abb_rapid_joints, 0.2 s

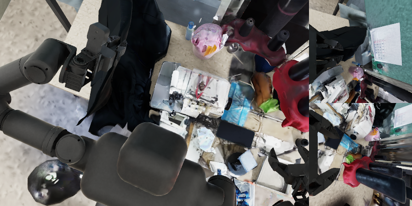R joints 35 -26 -77 -151 -29 70 70, 269 -432 203, 75 34 -57, 41 -91 -1, 94. L joints 88 93 131 -139 162 47 72, 378 234 352, 75 -15 -64, -21 -98 -1, 18. Camera 57 -9 1228, 19 7 -98, 35 -94 0
T_ROB_R: MoveAbsJ [35.0,-26.1,-76.8,-151.1,-28.6,69.7,70.2], vmax, fine, tool0;
T_ROB_R: g_MoveTo 94.4;
T_ROB_L: MoveAbsJ [88.2,93.1,130.8,-139.4,161.6,46.6,72.4], vmax, fine, tool0;
T_ROB_L: g_MoveTo 18.1;

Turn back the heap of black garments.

T_ROB_L: MoveAbsJ [88.3,93.9,130.6,-139.1,161.7,47.2,72.2], vmax, fine, tool0;
T_ROB_L: g_MoveTo 0.0;
